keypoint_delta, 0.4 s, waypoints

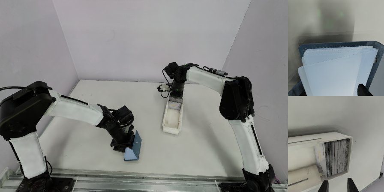R 202 546 654, 11 90 41, 22 -43 88, 23. L -53 634 349, 43 89 -15, 89 -45 -11, 56. Camera 664, 1 65 76, 100 -2 0

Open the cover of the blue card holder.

R500500500499502496501498504 L494507511505493502520496511
